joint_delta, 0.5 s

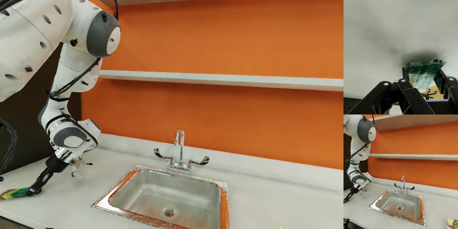R joints -14 36 39 -135 36 147 -141, 339 320 17, -40 53 -75, -80 -60 0, 41. Camera -94 -351 441, 95 27 -16, 28 -96 6

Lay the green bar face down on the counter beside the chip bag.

R440319520456491407546460
